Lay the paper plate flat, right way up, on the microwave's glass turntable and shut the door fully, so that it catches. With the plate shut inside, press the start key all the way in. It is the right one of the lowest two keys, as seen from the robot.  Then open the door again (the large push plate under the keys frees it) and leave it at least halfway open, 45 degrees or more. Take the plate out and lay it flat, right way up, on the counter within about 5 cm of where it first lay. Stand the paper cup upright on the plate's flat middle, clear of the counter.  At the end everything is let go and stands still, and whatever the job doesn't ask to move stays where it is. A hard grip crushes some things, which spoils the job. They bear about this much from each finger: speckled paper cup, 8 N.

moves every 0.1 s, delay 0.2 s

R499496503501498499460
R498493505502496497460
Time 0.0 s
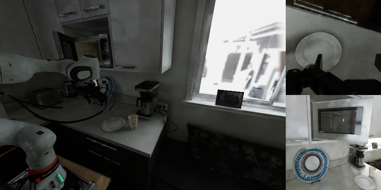C521 R414588432486597518402484511088e352522323

R495482513505491493460
R492472520508487490460
R490462525511483487460
R489458527512481485460
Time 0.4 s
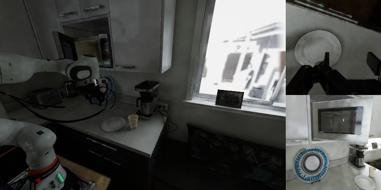C521 R413586434488597519401486507061e353522322

R489456527512480484460
R489457527512480484462
R490457527512480484471
R490458527512479484481
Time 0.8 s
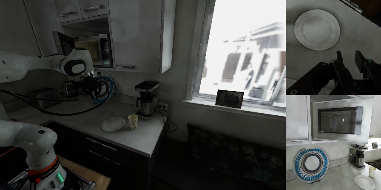C521 R409575442496596529401499488024e353524319

R490458527511479484490
R490458527511479484500
R490457528511480484500
R490457528512480484500
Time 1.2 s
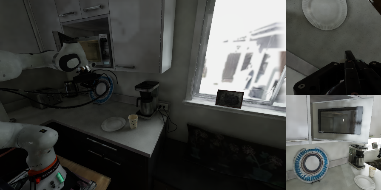C521 R406563451503592540406516470000e355525316

R490457528512480483500
R489457528511480483500
R489457528511479483500
R488457528511479484500
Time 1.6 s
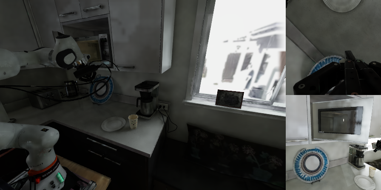C521 R403551459508585552417534456000e359526316

R489457529511479484500
R490458530511480484500
R491458531511480484500
R492459532511480484500
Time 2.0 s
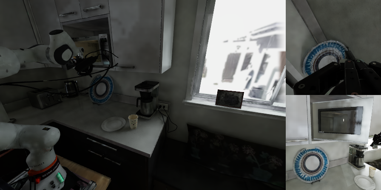C521 R398539467509577563434552446000e363526316

R492459532511480484500
R492459533511480484500
R492458533511480484500
R491458534511479484500
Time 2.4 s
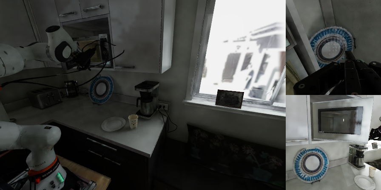C521 R394527475506567574454567442000e368525317

R491457534511480484500
R491457534511480484500
R490457534511480484500
R490457534511480484500
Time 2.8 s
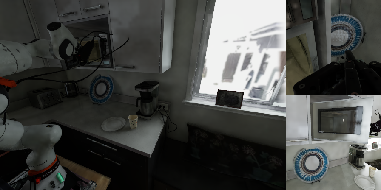C521 R391516484500558582476579444000e375523322

R492463530509483486500
R493469526508486489500
R496479519505491493500
R498487513503495496500
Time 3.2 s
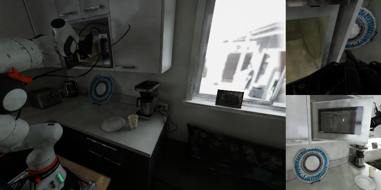C521 R387505491492550586498587450000e382522327

R499492509502497497500
R500494506501498498500
R500495506
R500495505
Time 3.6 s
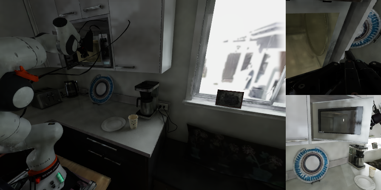C521 R387502494490548587504588452000e384521330

R500496505
R499498504
R499499502
hold
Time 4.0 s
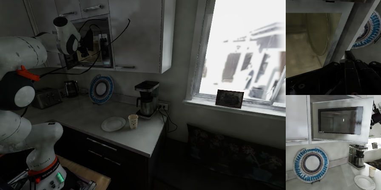C521 R387501495490547587506588453000e384521331

hold
hold
hold
R496501497500497500500
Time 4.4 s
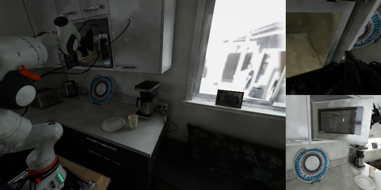C521 R387501495489547587506588453000e385521332

R492501495500495500500
R480501490500488501500
R469502484500483501500
R460503478500477501500
R456504473499475501500
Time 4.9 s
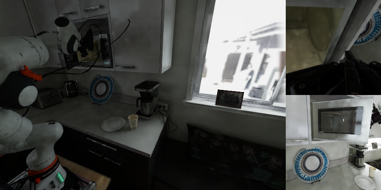C521 R384500495484547587509588454000e387522332

R454505471499474501500
R454505470499474500500
R455505471499477500500
R456504473499481500500
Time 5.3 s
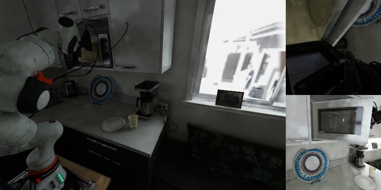C521 R371500491464546581519589458000e395525332

R458503475499486500500
R459503476499489500500
R456505476499492500500
R452506476499494500500
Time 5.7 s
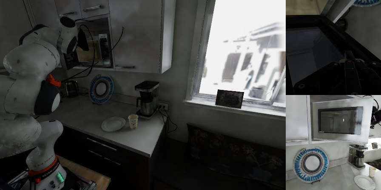C521 R359500485450546573526589462000e401528333

R462506479499496500500
R461506482499499500500
R458505486
R459505488499503502500
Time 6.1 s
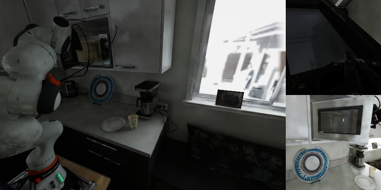C521 R346500481445547570530588464000e401528333

R456504492499506502500
R455504496499510501500
R460504499498511500500
R464505502498513499500
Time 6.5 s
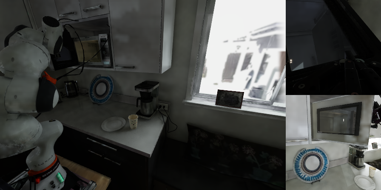C521 R333499478444546569529589465000e399527333

R470505504499513499500
R476505505499513499500
R481505505499512499500
R486505504499511499500
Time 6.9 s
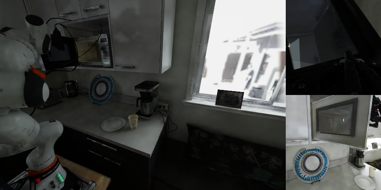C521 R320498477449546573526589462000e392524332

R493505504500509499500
R495504504500508499500
R496503503500507499500
R496503503500507499500
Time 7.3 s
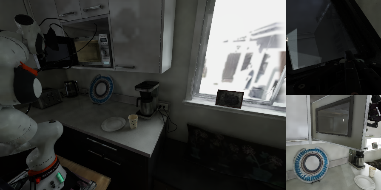C521 R314499478453546575524589460000e387522332

R495502503500507499500
R494502504500508499500
R494502504500508499500
R497502504500507499500
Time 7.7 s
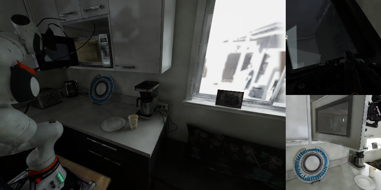C521 R312499478455546576523589460000e385521332

R500502504500506499500
R502502504500505499500
R504502504500505499500
R504502504500505499500
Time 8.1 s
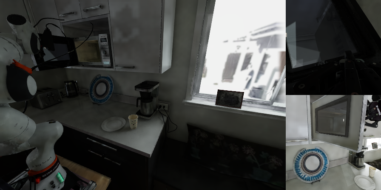C521 R310499478456546577522589459000e383521332

R503502503500504500500
R501501502
hold
hold
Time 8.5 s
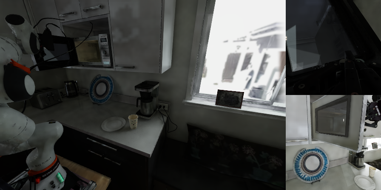C521 R310499479459547579521588458000e382520331

hold
R505507500500503500522
R510514502499505500522
R518526503499509500519
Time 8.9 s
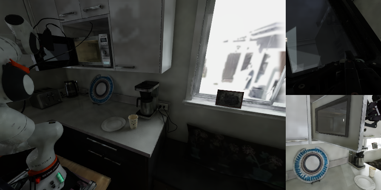C521 R311499479460547579520588458001e381520331

R524535504499512500510
R528541503499514500500
R530543500499515500500
R531544498499515500500
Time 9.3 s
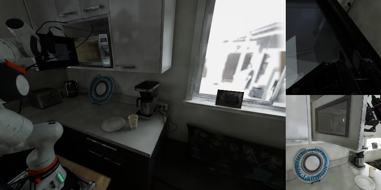C521 R315505482468548582516588455022e378520329

R532543497499515500500
R525534496499512500500
R525533496499512500500
R526534497499513500500
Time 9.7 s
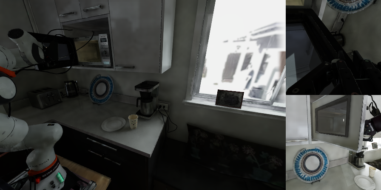C521 R324517485482549585509587452022e372521324

R529538498499514500500
R524532497500511500500
R525532497500512500500
R526534497500513500500
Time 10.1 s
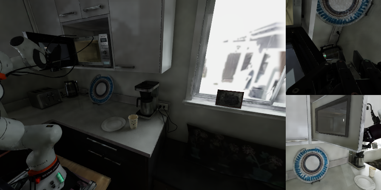C521 R331527486493551586503586449022e366522322

R529537497500515500500
R523529496500512500500
R524530496500513500500
R525531496500514500500
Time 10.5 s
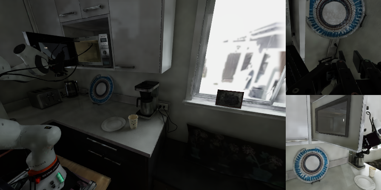C521 R338538488504552585496585448022e358523321

R528536497500516499500
R522527496500512499500
R522528496500512499500
R524529496501514499500
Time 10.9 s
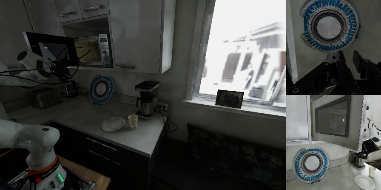C521 R345548489516554583488584448022e350523322

R526532497501516499500
R528536498501518499500
R529537497501519499500
R527534497501518499500
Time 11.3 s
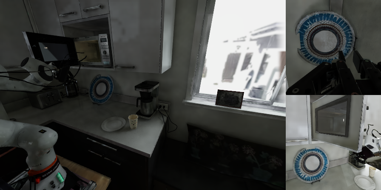C521 R352558490528555579481584449022e341524324

R527534497501518499500
R527534497501519499500
R524530497501518498500
R524532496501519498500
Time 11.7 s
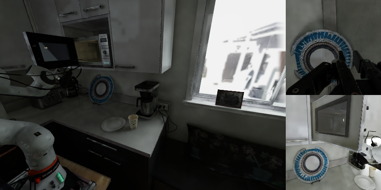C521 R359570491541556572471583453022e330525330

R525533496500521498500
R523528494500519498500
R524528494500521497500
R524528495500522497500
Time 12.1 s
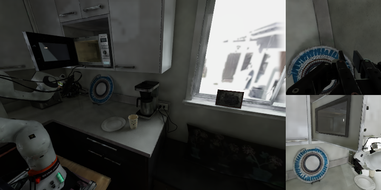C521 R365582491553556563462583458022e320527337

R520521496501519497500
R520522497501520497500
R521525497500522497500
R518520497500520497500
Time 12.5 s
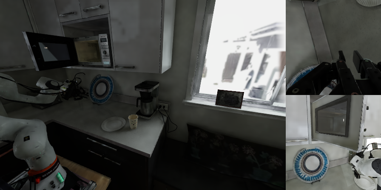C521 R371594491564557552454582466022e313529346

R518524499500521497500
R519527499500522498500
R515523499500519499500
R516526499500520499500
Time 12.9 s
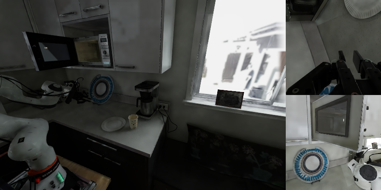C521 R377603490574556538450583475022e308532355

R517530498500522500500
R513525499500519500500
R514528500499520500500
R516530499499522499500
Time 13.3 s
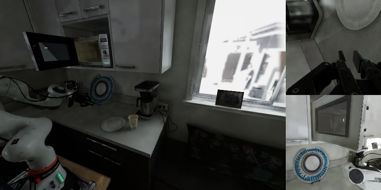C521 R382613489580556523446583486022e304535367

R513525499499519499500
R514528500499521499500
R516530499499523498500
R513525499499519498500
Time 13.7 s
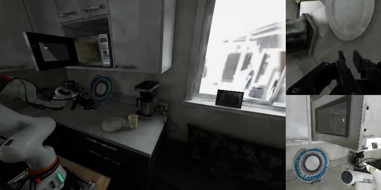C521 R387623489582557508443582496022e304538379

R516528500499520497500
R517530500499521496500
R514526500498519496500
R514526501498518496500
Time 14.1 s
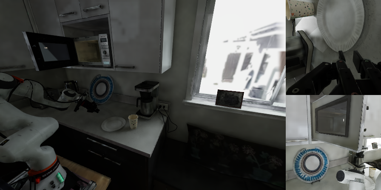C521 R391633488580559492441581507022e305542391

R512524501498516496500
R510522501498515496500
R508519501497513496500
R506515501497511496500
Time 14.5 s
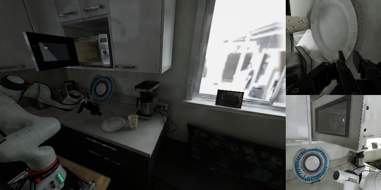C521 R396641488578559478444581517022e306549402

R505512502498509497500
R503510501498508497500
R502510501498507498500
R502510500498507498500
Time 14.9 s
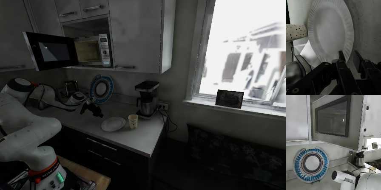C521 R398646488576558470446581522022e307554408

R502510500498507498500
R502508500498506498500
R501506501498505498500
R500504500497503498500
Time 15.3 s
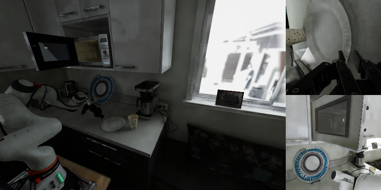C521 R399649488574558466448581525022e308557411

R498502500497503498500
R497502500498502498500
R497502500498502498500
R498502499498502498500
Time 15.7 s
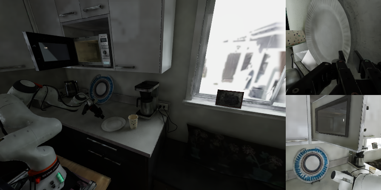C521 R400650488574558465448582526022e308558413

R499501500498501498500
hold
hold
R501498500
